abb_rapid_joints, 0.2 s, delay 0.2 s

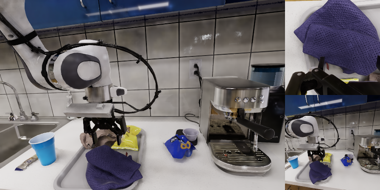R joints 2 -2 -17 -155 -1 153 -18, 395 -100 126, 0 0 -100, -4 100 0, 87. Camera -3 -337 414, 94 22 -25, 21 -97 -7
MoveAbsJ [2.3,-2.4,-16.7,-155.1,-1.1,153.3,-18.2], vmax, fine, tool0;
g_MoveTo 86.7;

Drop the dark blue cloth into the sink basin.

MoveAbsJ [3.0,4.3,-16.1,-154.7,3.9,159.1,-21.3], vmax, fine, tool0;
